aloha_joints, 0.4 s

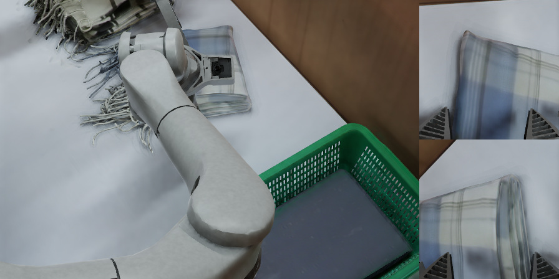R joints 24 -20 -102 -101 160 31 -52, 530 133 59, 37 29 -88, -46 -77 -44, 87. L joints -19 49 77 -55 -60 62 -47, 582 267 56, 12 -50 -86, -34 -83 44, 86. Camera 141 -482 1079, 29 43 -85, 82 -57 0
[-0.325, 0.855, 1.341, -0.960, -1.055, 1.090, -0.824, 0.72, 0.424, -0.345, -1.787, -1.765, 2.788, 0.549, -0.913, 0.72]

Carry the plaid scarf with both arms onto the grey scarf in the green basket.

[-0.317, 0.825, 1.359, -0.907, -1.050, 1.052, -0.837, 0.72, 0.404, -0.329, -1.800, -1.729, 2.778, 0.530, -0.889, 0.72]
